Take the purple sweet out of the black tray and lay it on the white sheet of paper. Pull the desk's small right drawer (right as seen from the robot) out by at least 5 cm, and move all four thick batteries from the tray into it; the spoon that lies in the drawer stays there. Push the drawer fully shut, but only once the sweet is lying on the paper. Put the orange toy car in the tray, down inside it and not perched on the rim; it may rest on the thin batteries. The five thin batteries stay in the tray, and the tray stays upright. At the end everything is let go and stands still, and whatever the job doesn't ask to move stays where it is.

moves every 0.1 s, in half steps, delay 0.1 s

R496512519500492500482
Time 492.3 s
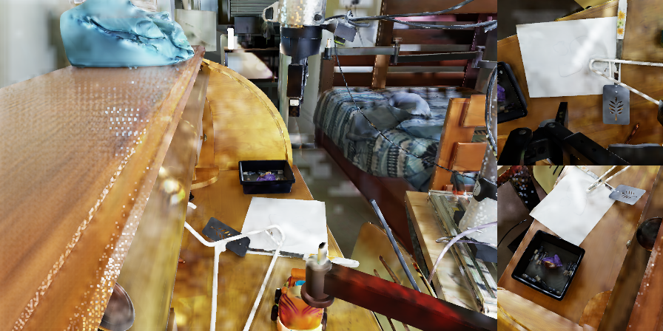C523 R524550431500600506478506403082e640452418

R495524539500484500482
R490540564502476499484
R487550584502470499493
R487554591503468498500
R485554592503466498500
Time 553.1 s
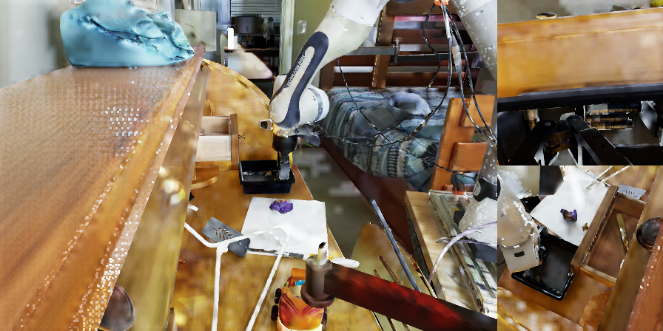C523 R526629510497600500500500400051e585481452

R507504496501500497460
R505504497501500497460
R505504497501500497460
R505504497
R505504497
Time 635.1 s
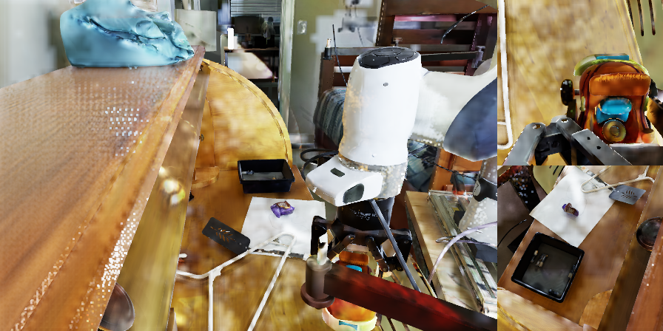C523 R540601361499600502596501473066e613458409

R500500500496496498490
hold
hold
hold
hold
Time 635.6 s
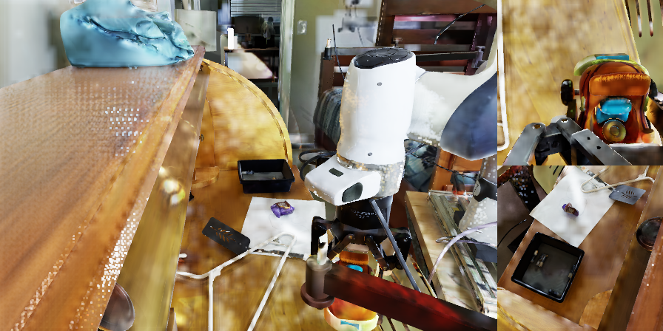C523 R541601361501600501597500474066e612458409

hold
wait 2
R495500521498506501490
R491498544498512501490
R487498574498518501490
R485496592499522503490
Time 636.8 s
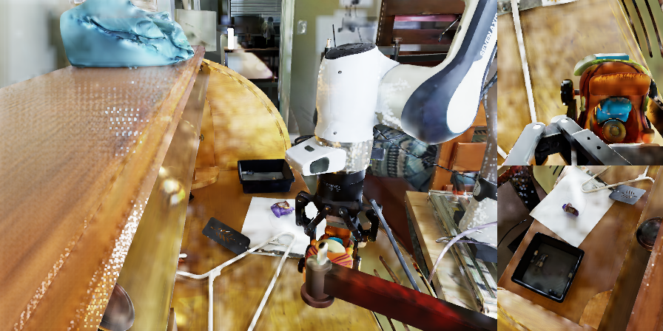C523 R537601382502600500590499457066e615456414

R490496572499518503490
R491498576499518503490
R489496587499522503490
R490498572499516503490
R490498574499518503490
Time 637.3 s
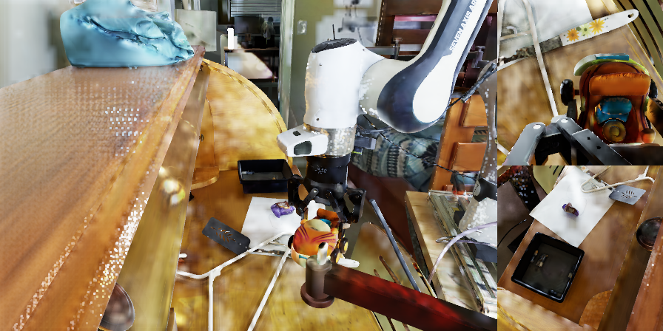C523 R535600397501600500584499446066e617455417

R488498576499520503490
R486498587499522503490
R489498570501516502490
R490498574501518502490
R488496576501518502490
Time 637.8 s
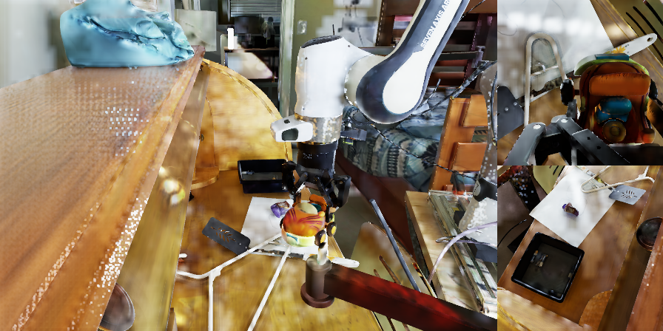C523 R532600412501600500577499436066e617455420

R484496588501522502490
R488496571501518502490
R485496575501518502490
R482496577501518502490
R478496589501522502490
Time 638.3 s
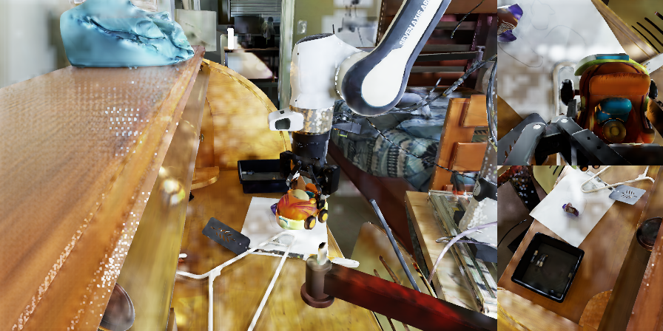C523 R531599426500600500568499427066e617455423

R480498571501516502490
R481500576500518500490
R479504579501518497490
R477506591501522497490
R480508574501518497490
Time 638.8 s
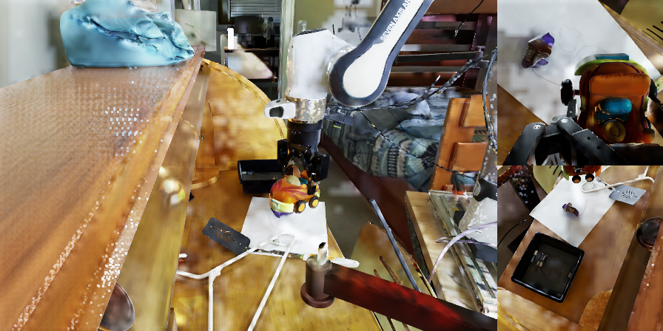C523 R529597440498600500558501419066e617455426

R479510577499518496490
R481510578499518496490
R478510589499522496490
R480510574499516496490
R481510578499518496490
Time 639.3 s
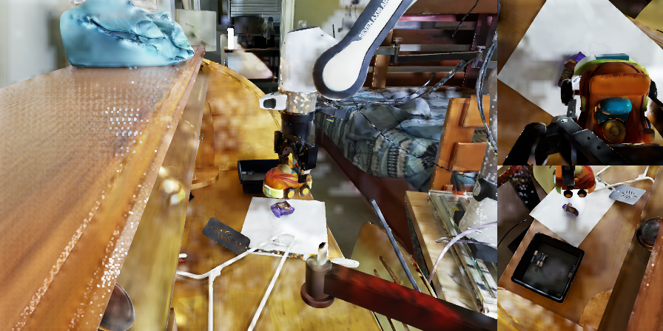C523 R526597455498600500548501412066e614457429

R480510581499520496490
R478510592499522496490
R481510576499518496490
R482512580498518494490
R478512582498520494490
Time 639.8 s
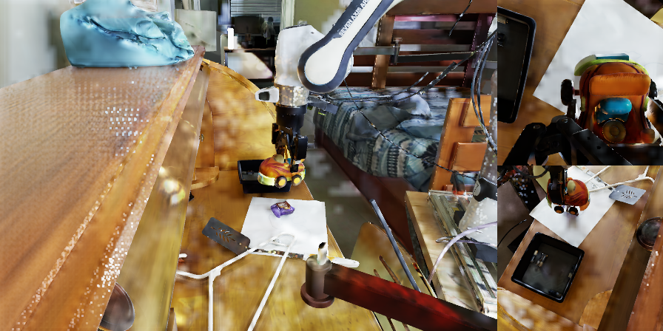C523 R524596468498600500537501407066e611458432

R477512595499522496490
R479512577501518494490
R480514581501518494490
R479514584501520494490
R477512595499524496490
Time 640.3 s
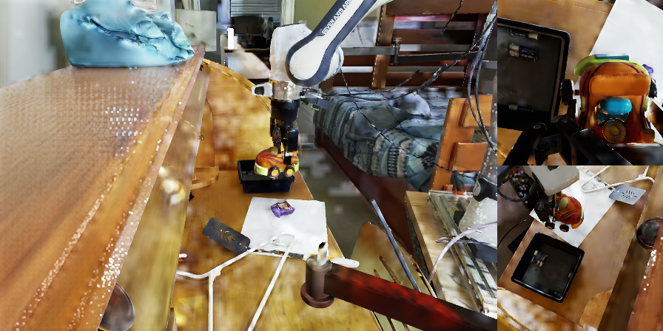C523 R522596481498600500528501404066e607460436

R481512578499520496490
R480514581498522494490
R479514584500522493490
R478514589500524493490
R477518595501520494490
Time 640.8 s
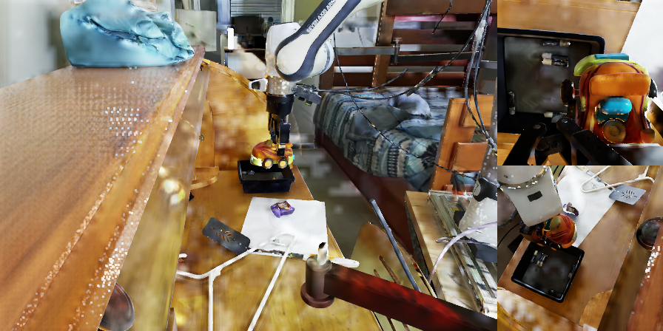C523 R520595497498600500516500401066e602464441

R477524595501516494490
R478536589501512494490
R478546585501508494490
R483566564499504496490
R485584546
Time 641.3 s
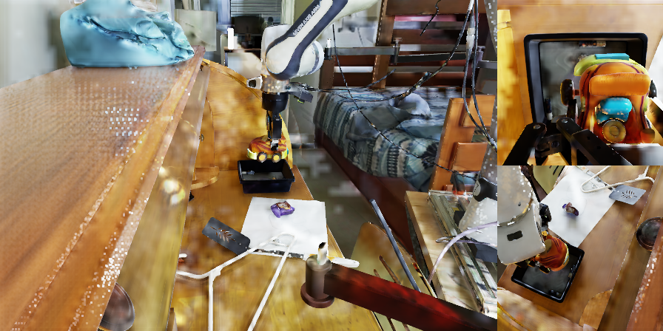C523 R518598511498600500508500400066e596469447

R487592528
R486588519
R485578513
R485564513
R486552512
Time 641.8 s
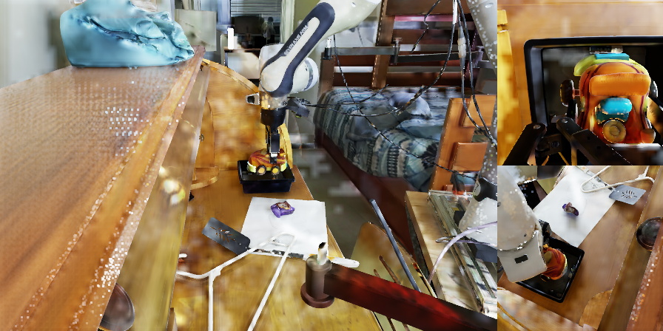C523 R518611513500600499508499400066e590476451

R487544513
R489536512
R489534512
R489534512
R491534511
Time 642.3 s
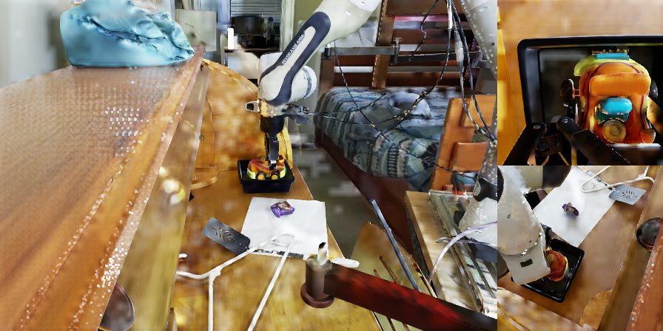C523 R517615513500600499508499400066e588478452

R491536511
R491532511
R491526511
R491520511
R491518511
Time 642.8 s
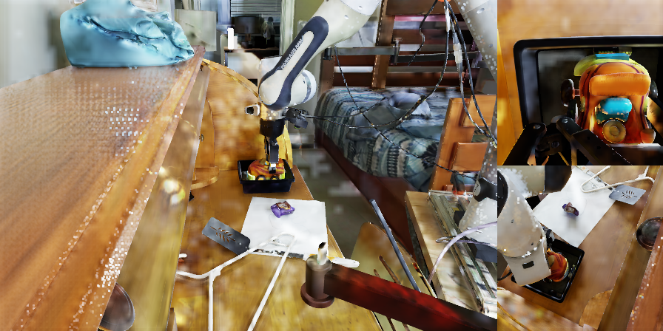C523 R517618513500600499508499400066e587480453

R491516511
R493516507
R494512506
R498508504
hold
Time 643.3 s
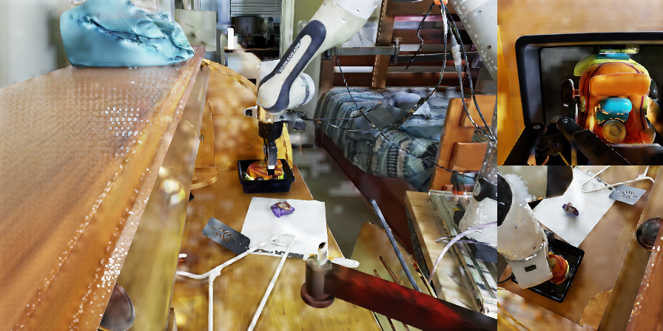C523 R516620514500600500508500400066e586481454

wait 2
R502498499
R502498499
R502498499
R502498499
R502498499
R502498499
R502498499
R502498499
R502498499
R502498499
R502498499
R502498499
R502498499
R502498499
R502498499499500498516
R502498499499500498516
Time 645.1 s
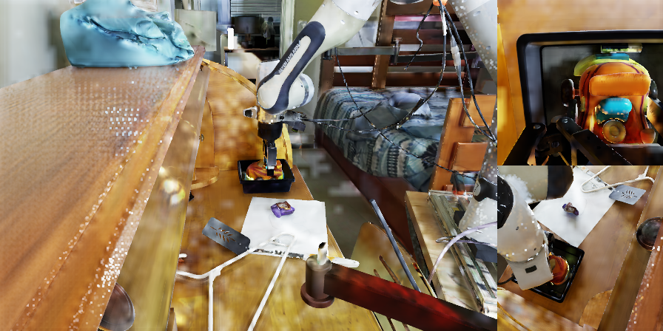C523 R516620515500600500508500400066e586482454

R502498499499500498516
R503498498499500498510
R503498498
R503500498
hold
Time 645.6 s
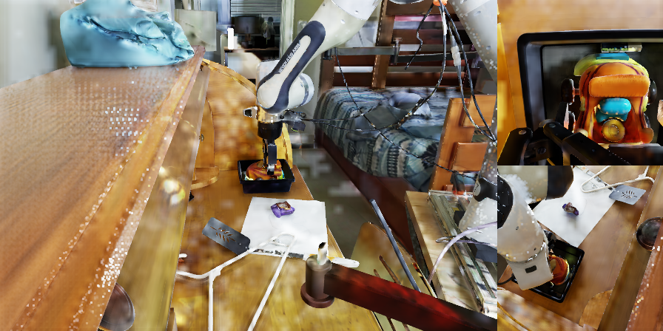C523 R516620515500600500508500400082e586482454

hold
hold
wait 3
R501476502
R500452500
R503422501
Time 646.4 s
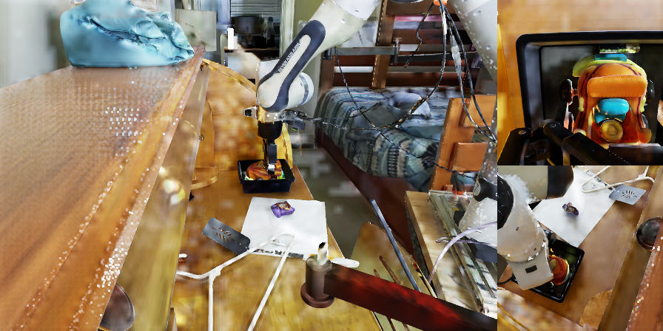C523 R516618514500600499509499400082e587480453

R506400501
R526390502
R546388500
R577396499
R600404495
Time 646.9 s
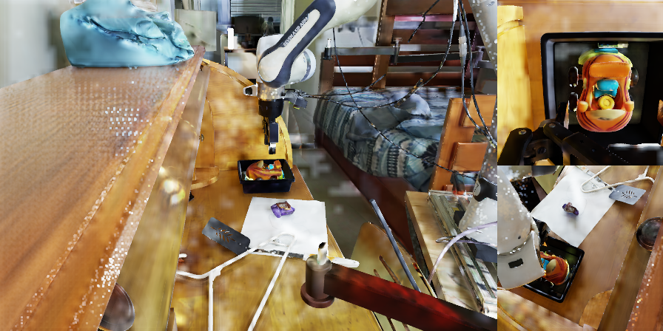C523 R519599517500600499510499400082e595472450

R601420492
R594434489
R565460485
R538482484
R519498485
